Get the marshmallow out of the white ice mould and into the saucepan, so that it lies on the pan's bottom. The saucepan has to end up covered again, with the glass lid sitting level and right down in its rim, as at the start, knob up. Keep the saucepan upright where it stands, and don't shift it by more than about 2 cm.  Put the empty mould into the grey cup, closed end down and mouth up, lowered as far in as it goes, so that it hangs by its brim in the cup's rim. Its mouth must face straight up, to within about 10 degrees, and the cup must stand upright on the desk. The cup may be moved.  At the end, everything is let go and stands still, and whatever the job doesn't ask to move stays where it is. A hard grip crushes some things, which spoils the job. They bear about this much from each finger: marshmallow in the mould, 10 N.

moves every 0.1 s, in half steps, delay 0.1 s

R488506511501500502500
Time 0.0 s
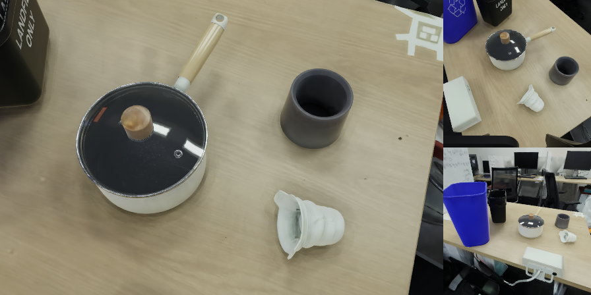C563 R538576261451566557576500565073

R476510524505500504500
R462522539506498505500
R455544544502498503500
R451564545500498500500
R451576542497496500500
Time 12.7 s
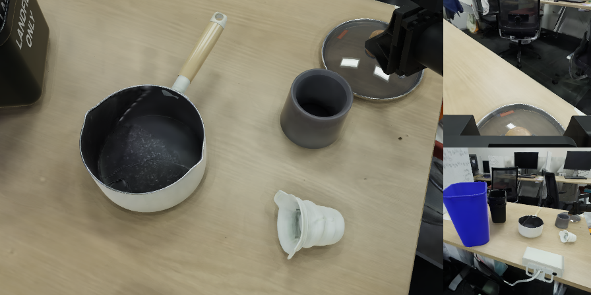C563 R564630364457531585589498546034

R512492486
R512500486
R514504488
R512504486
R514504488
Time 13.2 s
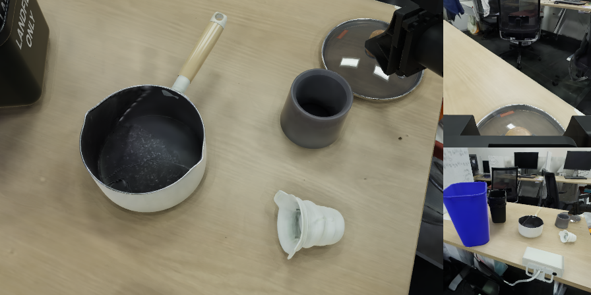C563 R564630364457530585589498546034

R514504488
R514504488
R514504488
R514504488
R512504489
R512502489
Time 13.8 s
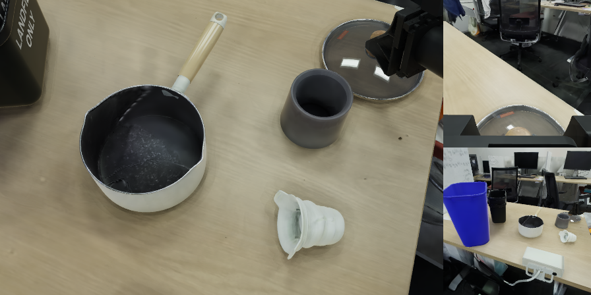C563 R564630364456529585589498546034

R509502491
R505502494
hold
hold
hold
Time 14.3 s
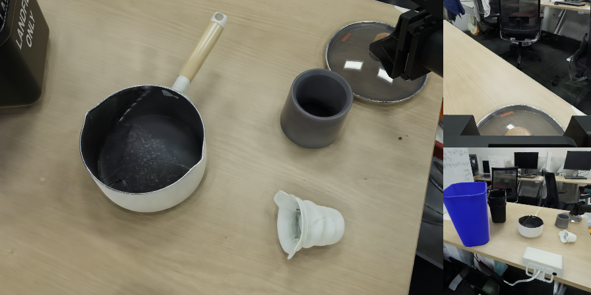C563 R565630363456530585589498546034

hold
R499502498500500500523
R497502500500500500523
R497496502501500502514
R495482511
R495480511507500503500
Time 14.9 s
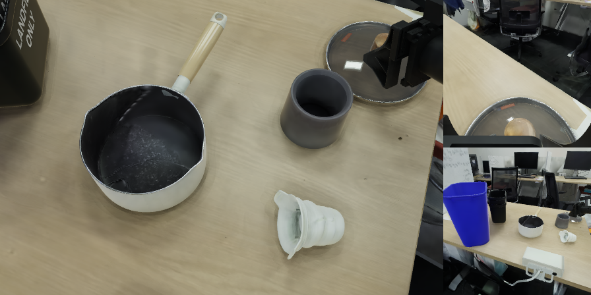C563 R566633361456533584588498547056

R495480511507500503500
R497482510
R496468505504500502518
R498452501503500500518
R501428492501496494509
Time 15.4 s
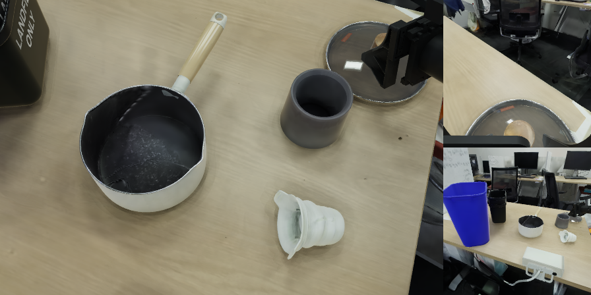C563 R566632361456532584588498547070

R504400485501492484500
R508384480506482474500
R512384479509474464500
R509400471510466461500
R507412468510462461500
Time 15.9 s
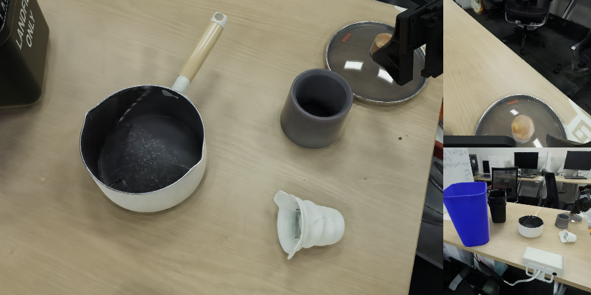C563 R567622355456546577584492553075

R496426456506458464500
R484430450506456467500
R473440444506458471500
R464446442506460477500
R454464435501464480500
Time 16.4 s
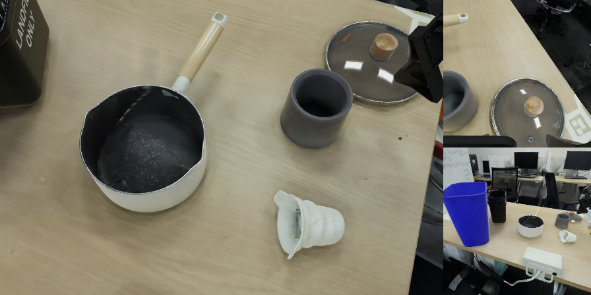C563 R569617344452560563569482570075

R444486424496464483500
R441510417488466484500
R446522413484468484500
R450522415485470486500
R451514417487470485500
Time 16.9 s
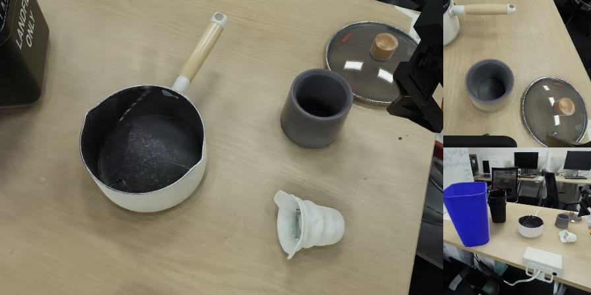C563 R561615329448571547550481584075

R451508417488468484500
R452506419490468482500
R455510419489466481500
R460512418488466479500
R462514419488466479500
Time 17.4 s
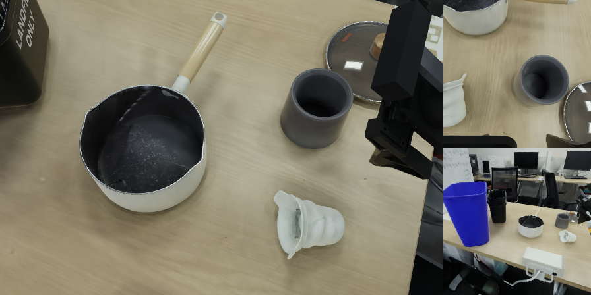C563 R551618313448581528531488594075

R466510424491466480500
R474504442494474485500
R481500452495476486500
R488498455496480488500
R487496458496480488500
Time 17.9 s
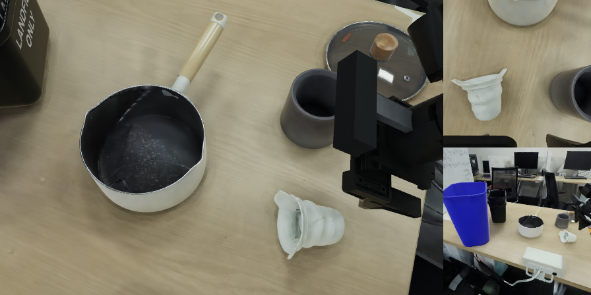C563 R546621301453588512514494599075

R486494463499482491500
R489494466497484492500
R492494471498486494500
R493494473498488494500
R492492474498488494500
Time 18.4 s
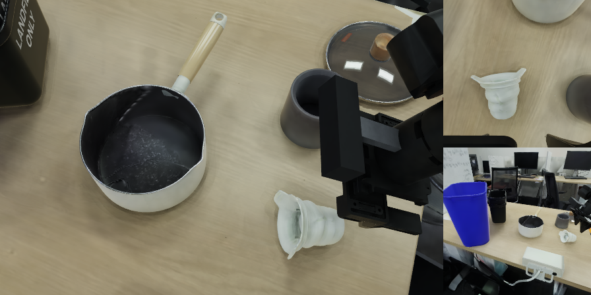C563 R544622296457590505506497600075

R491492470498488494500
R490492475499488496500
R492492481500490497500
R496492483500492497500
R498492487
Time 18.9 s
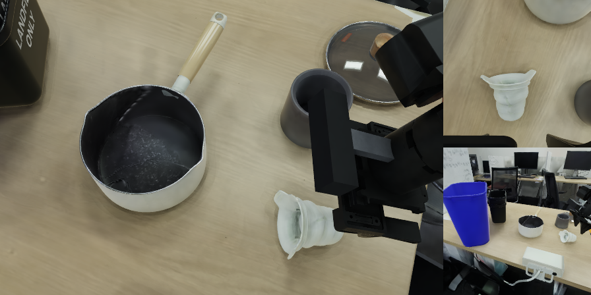C563 R543622293459591502501499600074

R498492487
R496492488
R495490486
R495492489
R497496492
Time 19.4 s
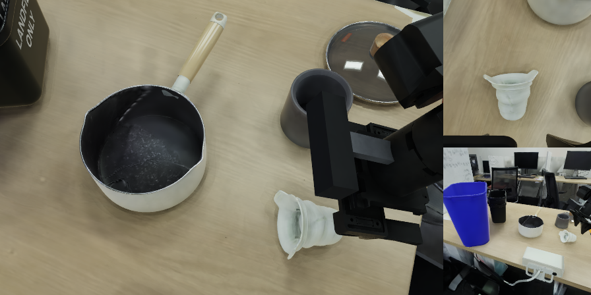C563 R543621292459591501499499600074

R501502494
R504506495
R502506496
R502504499
hold
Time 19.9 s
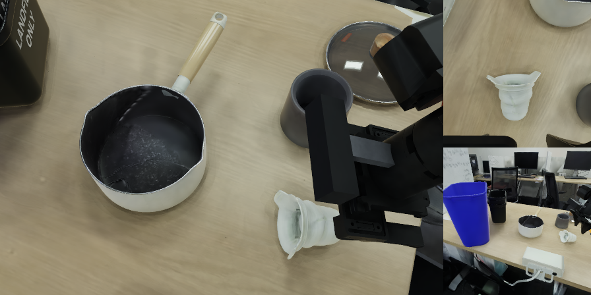C563 R542621292460591501498498600074

hold
R490512500
R479522498
R465540495
R456552497
R469550495493504497500
R479562495490506497500
R486568498490508497500
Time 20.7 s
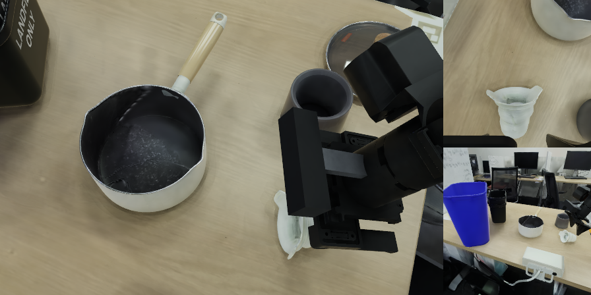C563 R536623291458591503495495600074

R486568498490506497500
R490560492489504495500
R490556492492504496500
R492552496493504497500
R494554495492506496500
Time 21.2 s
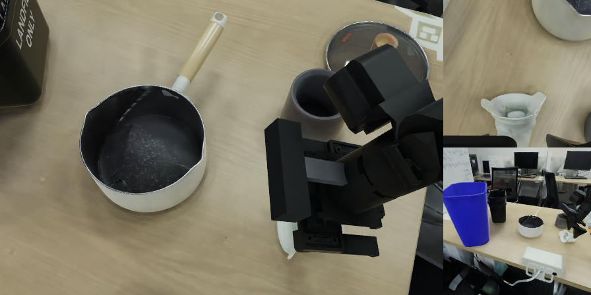C563 R533628292458591503496495600074

R495552493490504497500
R495552493490504497500
R494552495490504497500
R494550495493504497500
R495546493493504497495
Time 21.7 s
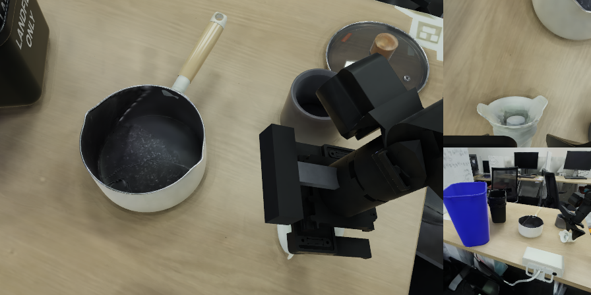C563 R532631292458591503497495600074

R497540492492504496495
R498538494492504496500
R499536496493504497500
R499536496493504497500
R499536496492504499500
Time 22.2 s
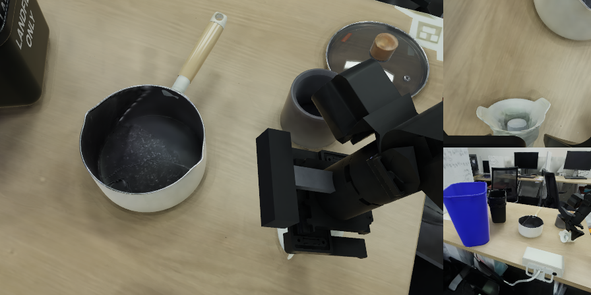C563 R532633291459591503497495600068

R501530494492504499500
R500518497494502499495
R498502501498500501495
R495496503501500502495
R495496503501500502495
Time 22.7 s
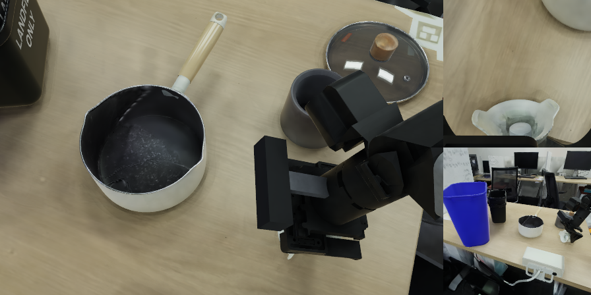C563 R532637290460592500498499600061

R497496502501500502495
R497496502501500502495
R497496502501500502495
R497496502
R497496502501498502508
